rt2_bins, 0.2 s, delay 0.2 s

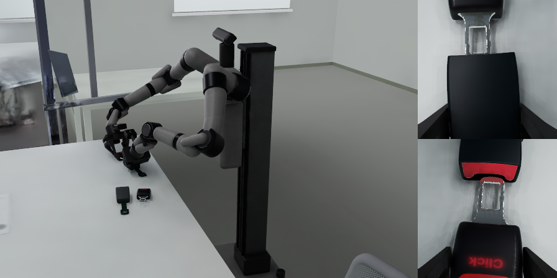R 451 -165 23, -21 64 -74, 95 33 1, 53. L 417 -51 22, 14 -64 -75, -98 -22 0, 49. Base. Camera 613 1872 825, -25 -91 -34, -96 26 0

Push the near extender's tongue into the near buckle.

0 124 133 129 125 130 128 222 128 129 132 128 128 128 240 128 128 128
